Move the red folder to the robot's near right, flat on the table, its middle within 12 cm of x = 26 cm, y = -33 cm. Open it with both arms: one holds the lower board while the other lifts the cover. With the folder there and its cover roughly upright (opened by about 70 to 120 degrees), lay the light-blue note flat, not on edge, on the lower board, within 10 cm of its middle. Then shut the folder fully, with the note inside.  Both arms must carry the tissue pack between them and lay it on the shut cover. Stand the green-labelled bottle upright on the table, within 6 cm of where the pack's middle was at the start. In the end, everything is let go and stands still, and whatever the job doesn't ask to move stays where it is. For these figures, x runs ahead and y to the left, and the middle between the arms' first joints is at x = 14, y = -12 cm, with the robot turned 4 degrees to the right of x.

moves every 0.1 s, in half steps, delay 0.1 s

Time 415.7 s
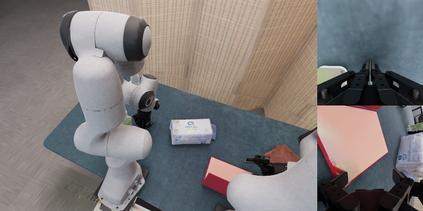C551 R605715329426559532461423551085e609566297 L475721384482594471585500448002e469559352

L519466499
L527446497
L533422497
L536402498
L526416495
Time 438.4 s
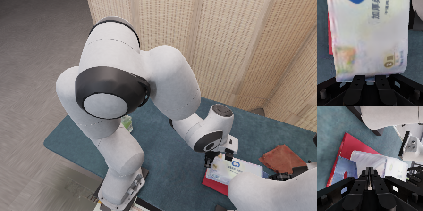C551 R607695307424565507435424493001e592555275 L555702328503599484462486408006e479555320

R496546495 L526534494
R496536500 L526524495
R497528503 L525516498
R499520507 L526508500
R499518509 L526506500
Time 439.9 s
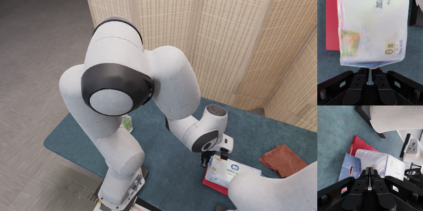C551 R613697305423563507436423491001e599557279 L553705329504598482463485408006e480555321

R586414483 L379426588499502509509
R579416482 L378428617500502506506
R563434480496500495499 L377438641500502500511e418516413
R550452479496500495499 L379448651500504496508e448514433
R536472476494500496499 L383454649500504494512
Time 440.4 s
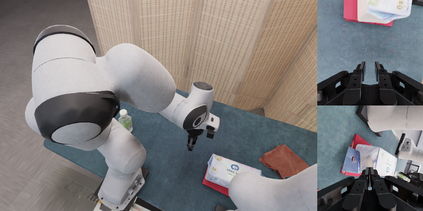C551 R626682306423563508436424489001e596556275 L536691348500598481465482408022e462555307

R525484477495500498499 L386458646499504492507
R520492476495500498499 L390460635500504489512
R518494475495500498499 L395460631501506487507
R520494474495500498499 L392462615503506488512
R520494474495500498499 L389466601503506488507
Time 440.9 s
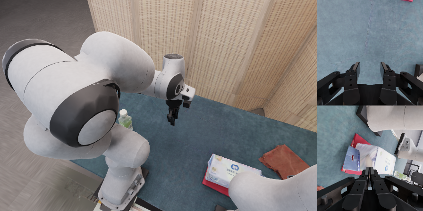C551 R628681306423563507436424489001e596556275 L517682378507599484465488407040e459556303

R517494480 L377474574502506490512
R512494488 L368478553502506490507
R507498495 L356486524501506491511
L347492504501506491506
L338498481502506490510
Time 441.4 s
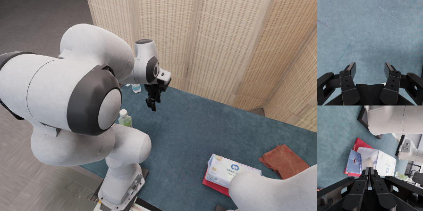C551 R630680303424564507435424491001e596556274 L495676395513598488465493407057e458556301

L333504464503506492506
L334508455505506491513
L338508451509506490509
L393508456507508491507
L445510462504508494500
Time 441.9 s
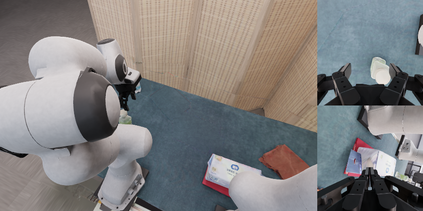C551 R630680303424564507435424491001e596556274 L463675394517598492466498406072e458559293

L489510468500510496500
L506512474499510498500
L507514475497508499500
L507514475497508499500
L506512478497506499500
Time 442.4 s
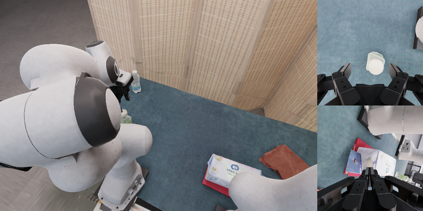C551 R630680303424564506436424491001e596556274 L458675392519598493465500406072e459560289

L505506485
L501502493
hold
hold
hold
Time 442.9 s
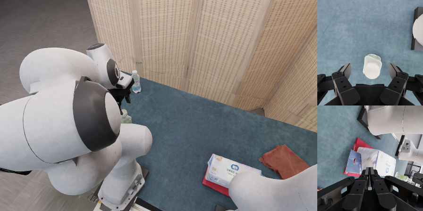C551 R630680303424564506436424490001e596556274 L459676390519598492462500407072e459561288

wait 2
L489514500
L481530501
L475546502
L472558505
L478566505
L483568507
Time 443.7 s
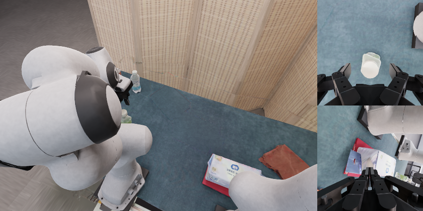C551 R630680303423564506436424491001e596556274 L457681389519598492462500407072e459560291

L488552507
L492536508
L495520509502500499474
L496512510504500498474
L498508510504498498460
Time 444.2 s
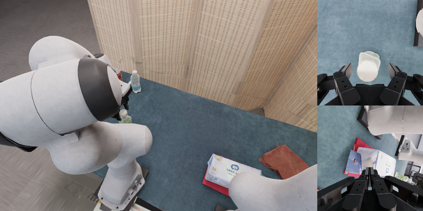C551 R630680303423564506436424491001e596556274 L455688388518598491462498408065e458557298

L498508510503498497460
L500508506501498497460
L502506506499500498460
L505506502499500498464
L503506503499500498464
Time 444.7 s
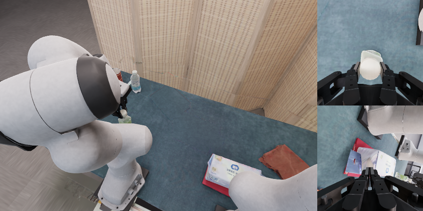C551 R630680303423564506436424491001e596556274 L455688390519598492462500407036e458557299

L503506503499500498464
L503506501
L503506501
L503506501
L503504501
L503504501
L503504501
L503504501
L503506501
L503488501
L503470501
L503452501
L503436501
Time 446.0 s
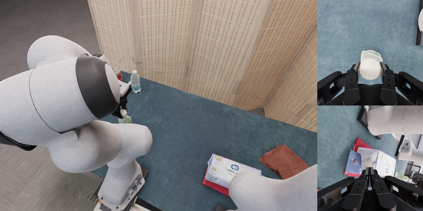C551 R630680303423564506436424491001e596556274 L455688390519598492462500407036e458557299

L502438504
L500446506
L500458504
L498468501
L498472501
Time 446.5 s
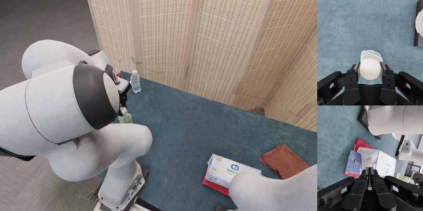C551 R630680303423564506436424491001e596556274 L455683390520598492461501408036e458558295

L498474501
L496476502
L496480502
L497488499
L497496499
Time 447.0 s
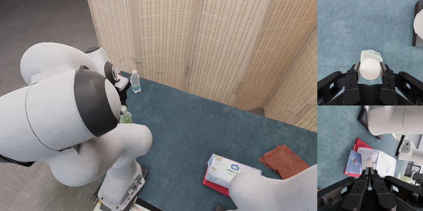C551 R630680303424564506436424491001e596556274 L455680390520598492462500408036e458559292

hold
L499506498
L499506498
L499506498
L499506498
L499506498
L499506498
L500506500
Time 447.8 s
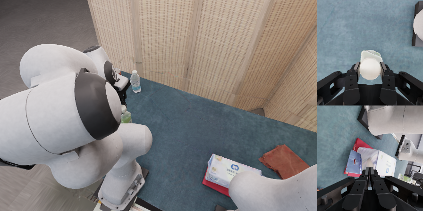C551 R630680303424564506436424491001e596556274 L455679390520598492462500407036e459560291

L500504500
hold
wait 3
L513500505
L526498506
L567498511
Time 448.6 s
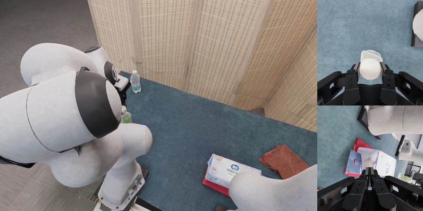C551 R630680303424564506436424491001e596556274 L455680390519598491462499407036e459559292

L608496515
L653494518
L679494518
L689496510
L690500502
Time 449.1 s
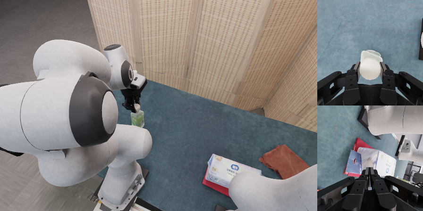C551 R630680303424564506436424491001e596556274 L476679392517598492461499408036e457559293

L686504489
L685506481
L685508470
L685512461497496497490
L684514453497496497490
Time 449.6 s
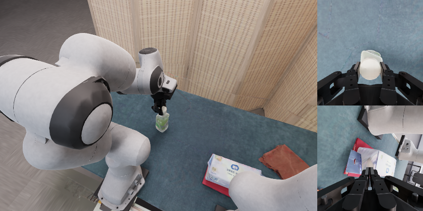C551 R630680303424564506436424491001e596556274 L509680388517598493461501408036e456557300

L686516448496496495490
L676518450496498495490
L665520454494498496490
L617526473494496496490
L573530489493496494490
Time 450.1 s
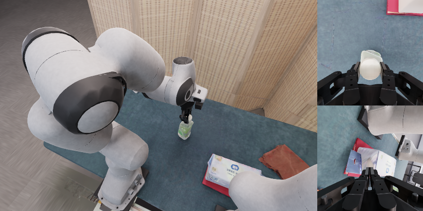C551 R630680303424564506436424491001e596556274 L538683378517598494460501408036e463554310

L538534502493494494490
L519534505496494495490
L515524505496496495490
L514512503498498494490
L513506499
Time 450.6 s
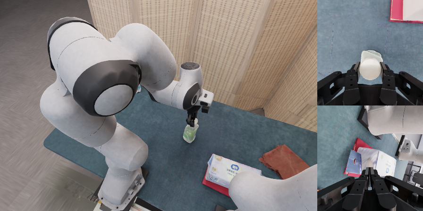C551 R630680303424564506436424491001e596556274 L544688377517598493462500407036e469553318

L511508500
L511508500
L511508500
L511508500497500497532
L508508499497502497532
L508508499497502499532
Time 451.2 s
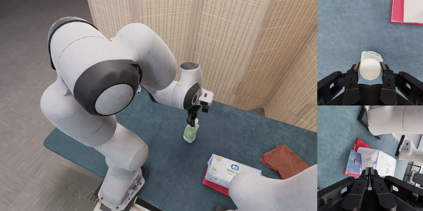C551 R630680303424564506436424491001e596556274 L545688377519598493463500407039e469553318

L504506498497502499525
L499476498498502501517
L498448501500502500509
L488418503500502500505
L474398505
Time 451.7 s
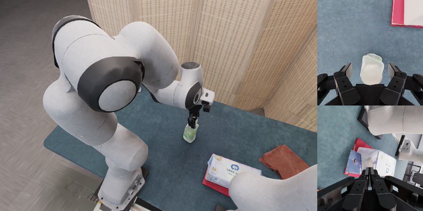C551 R630680303424564506436424491001e596556274 L547687378520598491463499407069e469554319

L448384511502500504512
L425376517504500505509
L421394518504498505510
L426412514505498507500
L441446505503500507500
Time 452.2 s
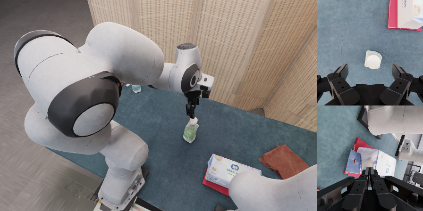C551 R630680303424564506436424491001e596556274 L543671380522597490462499407082e460554308

L454472500503500507500
L464488496501502508500
L466496497502502510500
L466498497502500510500
L467498499502500510500
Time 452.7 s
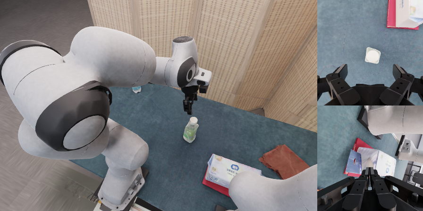C551 R630680303424564506436424491001e596556274 L540664381522597491462500407085e456556302

L473496498503500507500
L481496497
L490496496
L493500494
L498502496
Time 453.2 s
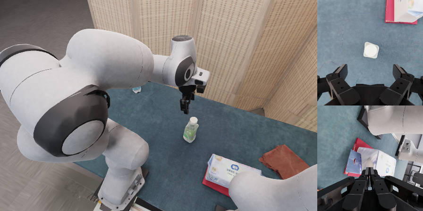C551 R630680303424564506436424491001e596556274 L536664381519598492461500408085e456557300

hold
hold
hold
hold
hold
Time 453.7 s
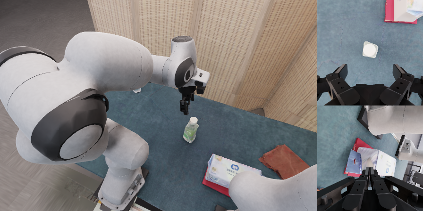C551 R630680303424564506436424491001e596556274 L536664381519598492462500408085e455557299

hold
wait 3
R500500500500500500540
R500500500500500500540
R500500500500500500540
R500500500500500500540
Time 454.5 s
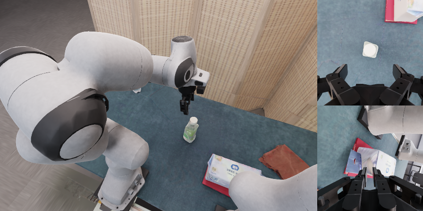C551 R630680303424564506436424491013e596556274 L536664381519598492462500407085e455557299

R500500500500500500540
R500500500500500500540
R500500500500500500540
R500500500500500500537
R500500500500500500528
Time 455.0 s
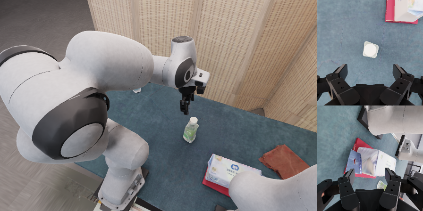C551 R630680303424564506436424491061e596556274 L536664381519598492462500407085e456557299

R500500500500500500519
R500500500500500500510
hold
hold
hold
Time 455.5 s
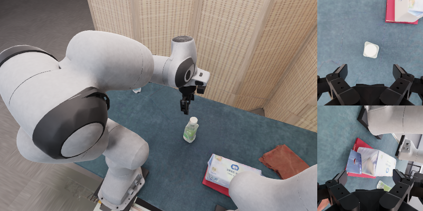C551 R630680303424564506436424491085e596556274 L536664381519598493462500407085e456557300

hold
hold
hold
hold
hold
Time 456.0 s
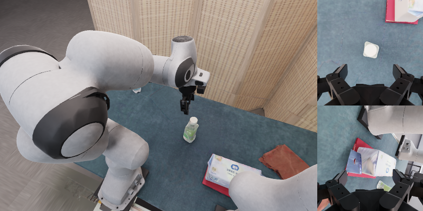C551 R630680303424564506436424491085e596556274 L536664381519598493462500407085e456557300

hold
hold
hold
hold
hold
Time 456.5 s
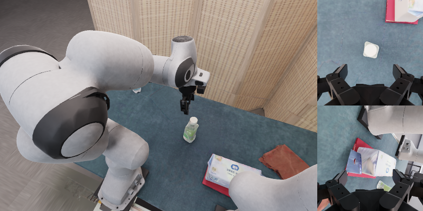C551 R630680303424564506436424491085e596556274 L536664381519598493462500407085e456557300

done
